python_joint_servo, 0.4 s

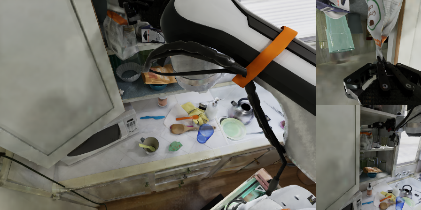R joints -6 -21 20 -110 82 170 -75, 627 146 831, 93 37 -8, -37 93 0, 4. Camera 171 317 1046, 49 -30 -82, -52 -86 0
arm.servo_j([-0.113, -0.367, 0.347, -1.924, 1.429, 2.975, -1.313])
arm.gripper.move(0.004)

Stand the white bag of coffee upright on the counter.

arm.servo_j([-0.423, -0.802, 0.711, -2.322, 1.150, 3.078, -0.664])
arm.gripper.move(0.000)
